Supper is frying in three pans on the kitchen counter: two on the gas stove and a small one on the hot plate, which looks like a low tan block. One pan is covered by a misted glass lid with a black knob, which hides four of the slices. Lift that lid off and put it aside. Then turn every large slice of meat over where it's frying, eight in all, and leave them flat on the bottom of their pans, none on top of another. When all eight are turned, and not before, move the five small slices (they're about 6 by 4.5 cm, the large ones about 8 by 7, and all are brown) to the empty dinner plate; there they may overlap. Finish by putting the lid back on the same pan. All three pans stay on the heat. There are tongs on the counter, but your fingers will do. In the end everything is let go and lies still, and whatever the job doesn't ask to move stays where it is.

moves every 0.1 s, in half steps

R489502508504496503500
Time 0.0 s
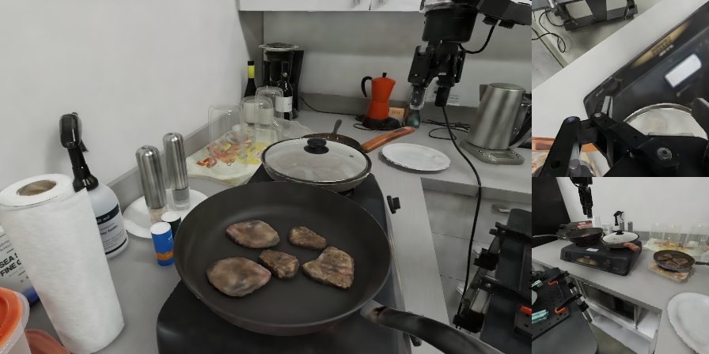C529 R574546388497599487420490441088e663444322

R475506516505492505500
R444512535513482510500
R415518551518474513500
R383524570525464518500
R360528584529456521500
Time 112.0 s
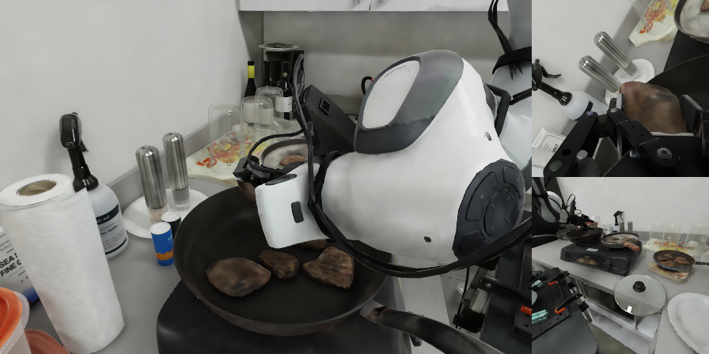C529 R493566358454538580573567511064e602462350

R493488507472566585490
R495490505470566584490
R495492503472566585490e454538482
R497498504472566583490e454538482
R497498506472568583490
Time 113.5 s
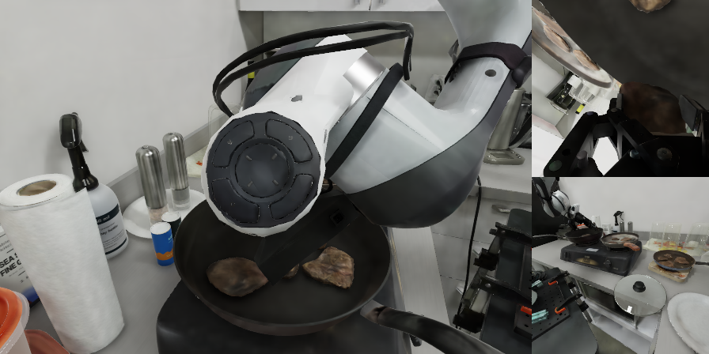C529 R494573362498556583419548466064e589475351

R497548506487536540490
R499550506493526529490
R497548504497516518490
R498544502500510510490
R495534503501506504490
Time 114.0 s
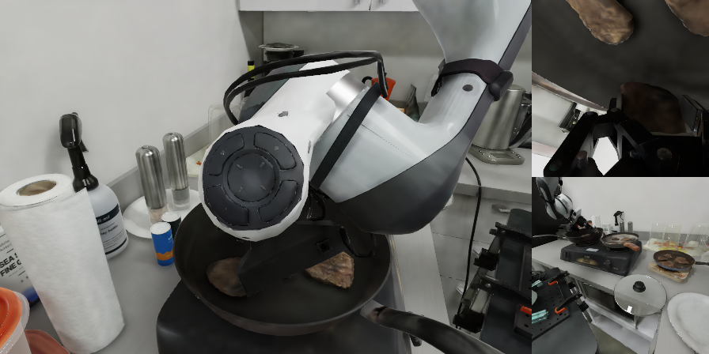C529 R495581362501561579409534475064e588478353

R493524503504504503490
R491514505506502503490
R489508502505500505490
R489504502507500505490
R489502504508500503490
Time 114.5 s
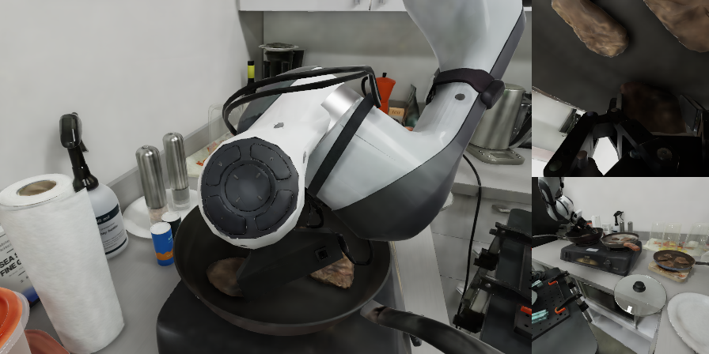C529 R495584362502562578409533475064e587479354

R489500504508500503524
R489498504508500503524
R491498503508500503524
R493498503506500503517
R497498504504500501509
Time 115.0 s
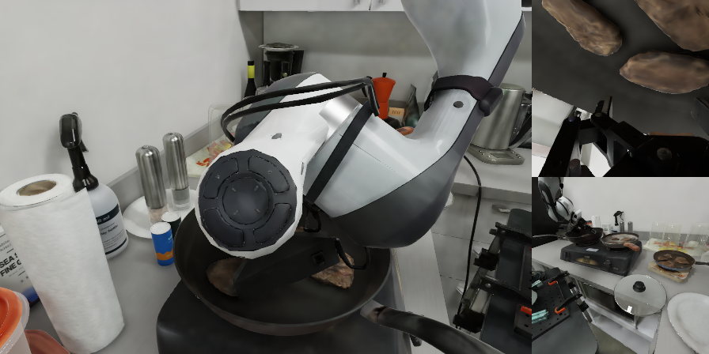C529 R494584362500560580409533476087e586480352

hold
R501498504
hold
hold
hold
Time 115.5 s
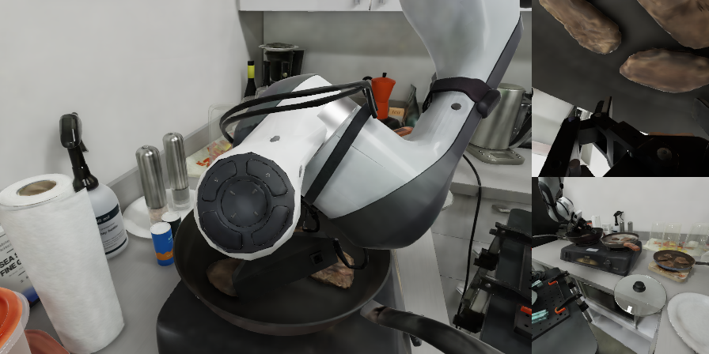C529 R494584363501559581408533477087e586480352

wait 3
R500490498492498497500
R501480496487498496500
R499462492475494492500
R498446486463490488500
R493438468455474491500
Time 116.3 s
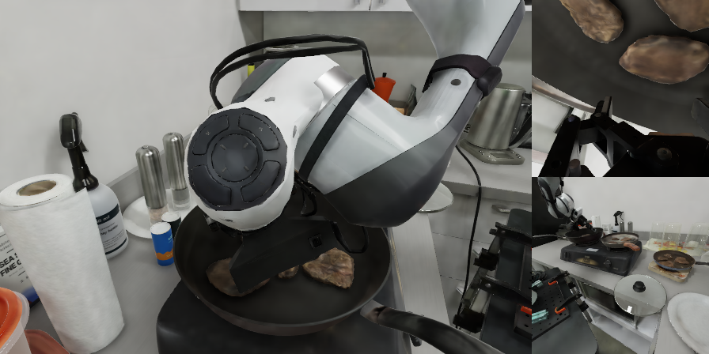C529 R492580361501567575410533471087e589478355

R485434453452458494500
R481446430457436503500
R484464412464422508500
R488480399469412515500
R489488397475406518500e579440515
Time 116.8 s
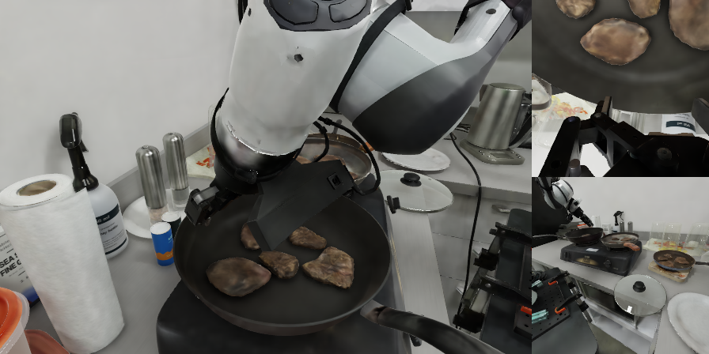C529 R482572346471583548430516430087e600469362

R491492405479412519500e562456514
R495492418483420517500
R502492438488438514500
R506492452490452511500
R511492469495470505500
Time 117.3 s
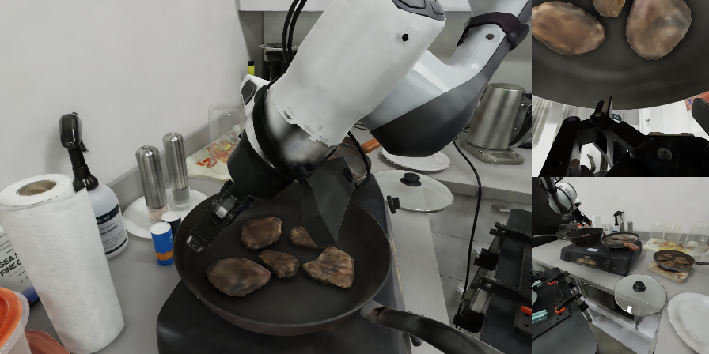C529 R478571333448582522464502407087e605467366

R513494480497482504500
R514494486498490502500
R516496488498494502500
R516496490498494500500
R515498492
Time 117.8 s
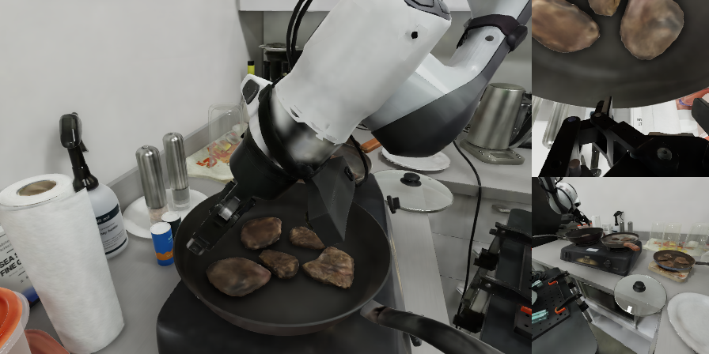C529 R478571331446582519468501405087e606467367

R515498496
R512496502
R508496503
R504494503
R502494502
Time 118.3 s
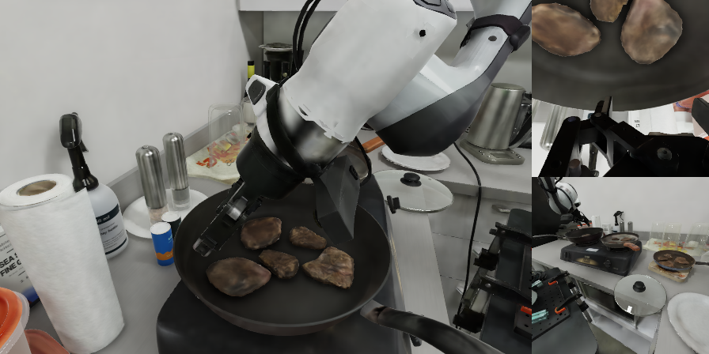C529 R480571331446582517470500405087e607466367

R500494500
hold
hold
hold
hold
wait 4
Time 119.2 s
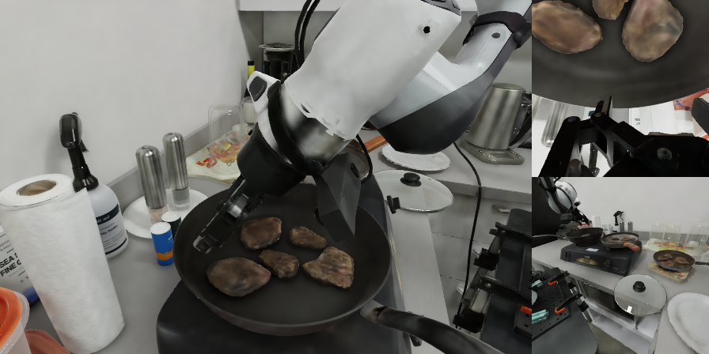C529 R480570331446582518470501405087e607465367

hold
R504510499500504500500
R509518497500508502500
R517534497500516502493
R523546498502520502493
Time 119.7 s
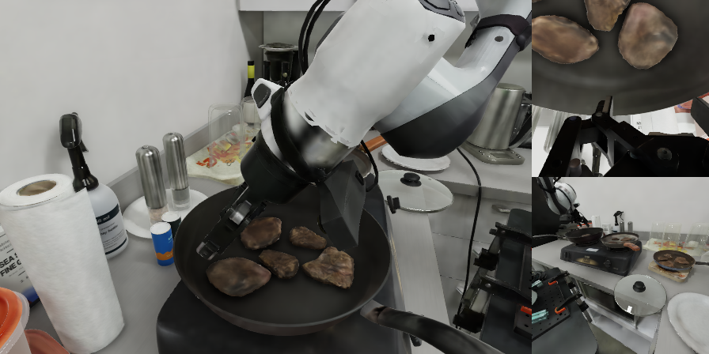C529 R482573330447583518466499406083e607465366

R524558500505522505495
R524564502505522505500
R516562503505518505500
R508558503503512505500
R497552504503508505500
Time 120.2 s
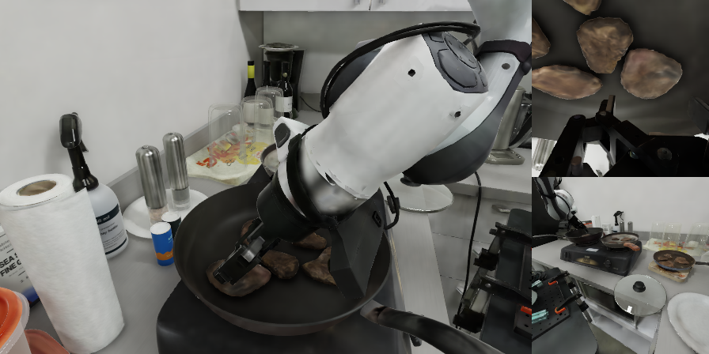C529 R487583330449582526455500411081e604466364

R493548505
R489542502
R488536502
R486526500
R484520501
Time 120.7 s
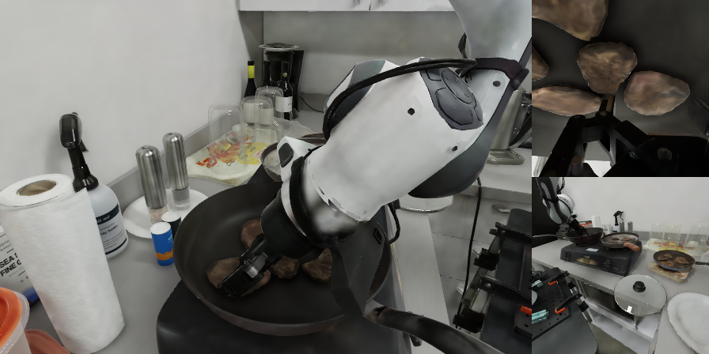C529 R488588330449582527454500411081e601469365

R482516501
R482512501
R482510501
R482510499
R482510499
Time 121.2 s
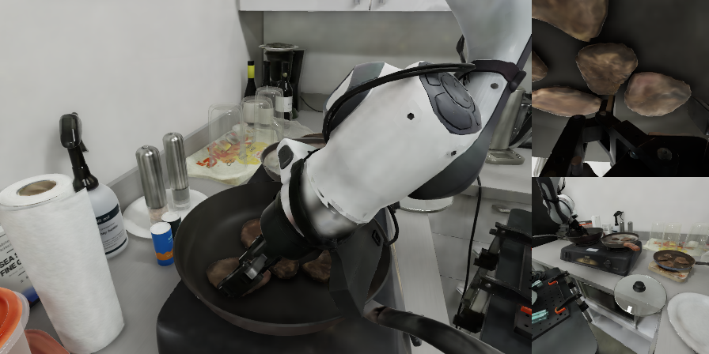C529 R487588330449582527454500411081e601469365

R484510499
R490510498
R494506499
hold
hold
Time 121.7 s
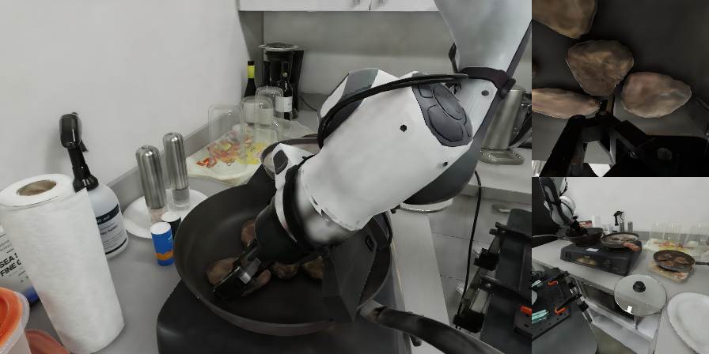C529 R485590330448581527454500411081e599471365

hold
hold
R502500498500498498460
R502500498500498498460
R502500500500498498460
R506502501500500498460
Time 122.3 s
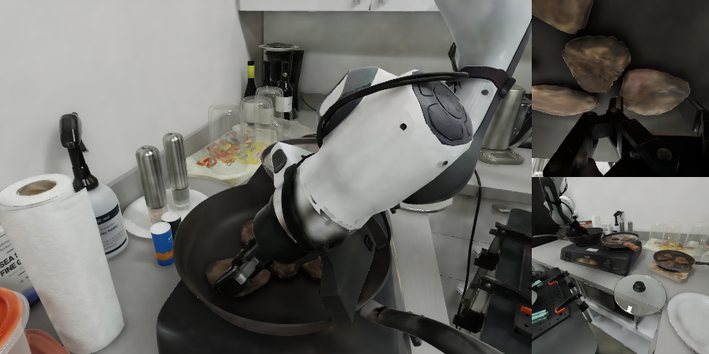C529 R485589330447581527454500411065e599471365

R508504501500500498460
R508504501500500498460
R508492501498500498460
R508480501
R508444501
R508408501
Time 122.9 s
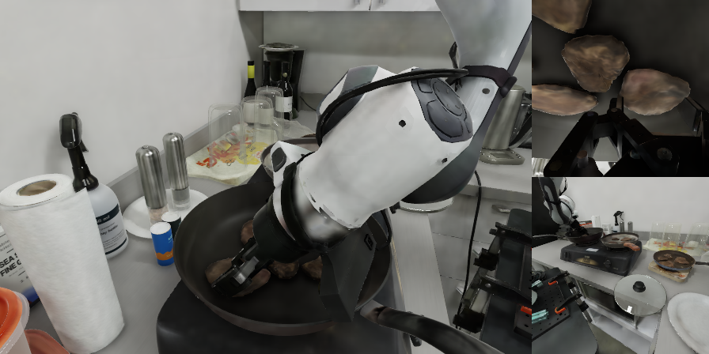C529 R485588330448581527453499412064e600470365

R506386503
R507378507
R513408508
R519442507
R523472506
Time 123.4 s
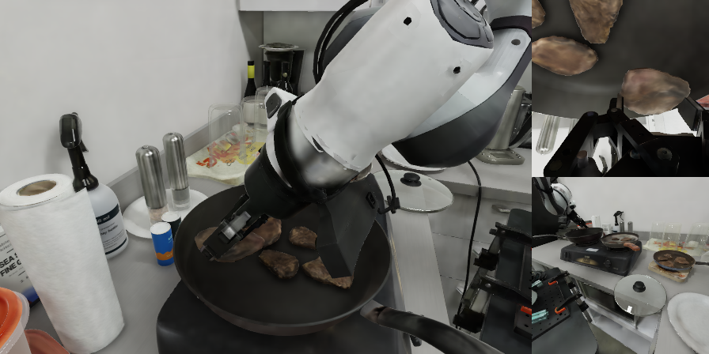C529 R483573330447581527453499412064e606464363

R524486504
R522488504
R520486503
R515484505
R512486504
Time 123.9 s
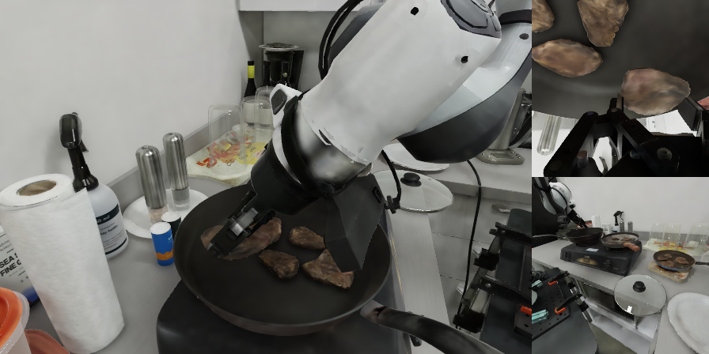C529 R485572330448581526454499411064e608463362

R508490501
R504496499
hold
hold
R496502499
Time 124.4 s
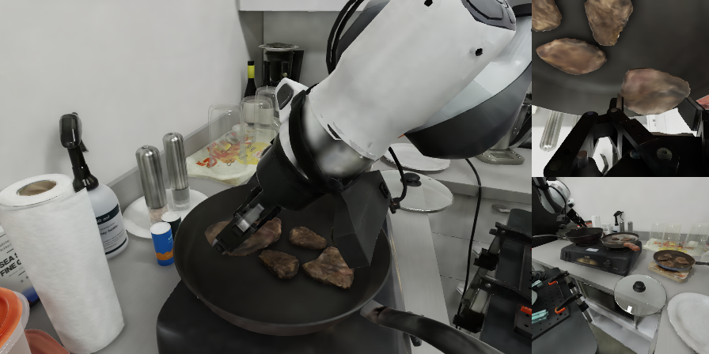C529 R486571330448581527454500411064e609461361

R496502499
R496502499
R496502499
R496502499
R496502499
R496502499
R496502499505494495490
R496502501510490489490
R495500503522478477490
R493498507533470469490
R490498509548458457490
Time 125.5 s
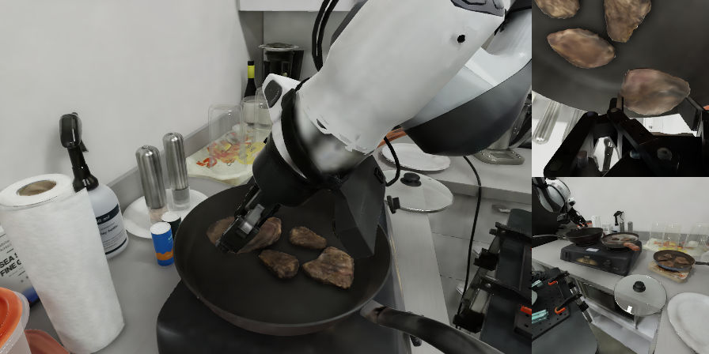C529 R487571332454583531464514408064e608461360

R491498507557448449490
R491498507562444441490
R491498507563442437490
R488500510563440437490
R488502514565440436490
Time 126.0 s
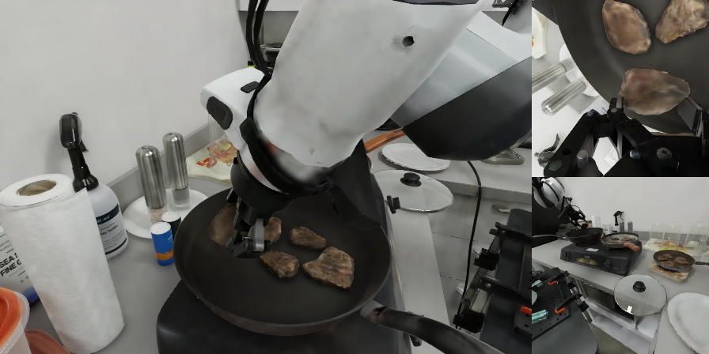C529 R487569334468581549510554417064e602464356

R487504516565442436490e441534452
R487502518565442436490e444534448
R483500517567442438490
R483498519569440440490
R478500521571440441490
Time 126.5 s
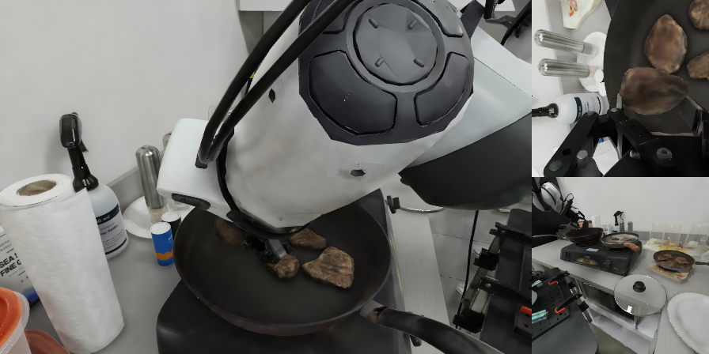C529 R487569336476569568560566455064e594469348

R478506523571440441490
R478510521568440442490
R477512518568440444490
R479516517561448451490
R483520515555454458490
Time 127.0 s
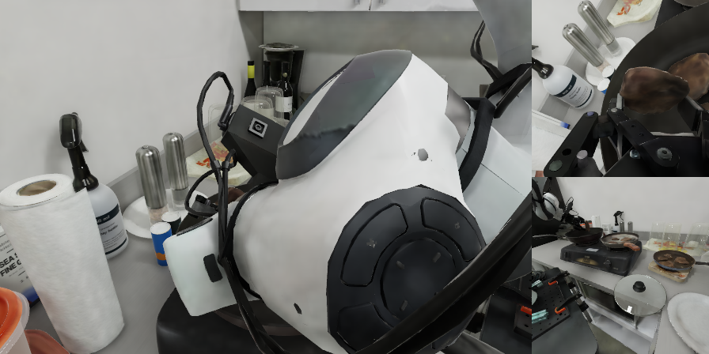C529 R485572339469550581589546505064e589473343

R488526510541468472490
R491530507531476483490e480522476
R491530505522486491490e481520479
R489528502516490499490
R488522498512494502490
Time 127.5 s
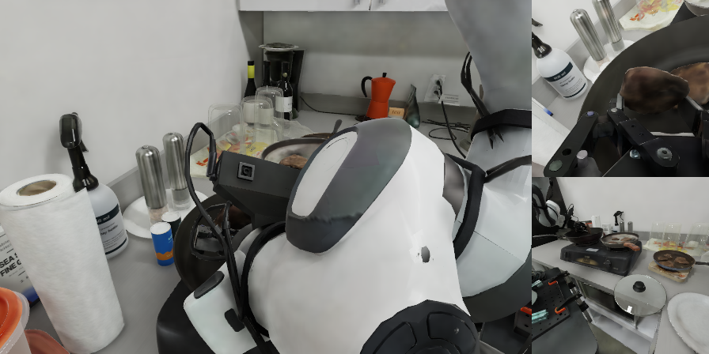C529 R486579341466544583592533520064e586477341

R486518498510494504490
R486510498507496505490
R484506497507496505490
R484500497507496505490
R484498497505496507490
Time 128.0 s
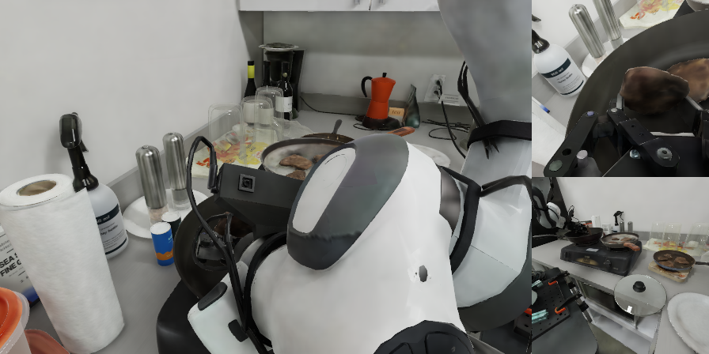C529 R486581341466543583592532521064e585478341

R484498497505498507524
R484496497505498507524
R486498498505498505524
R490500498503500505518
R496502499502500502509
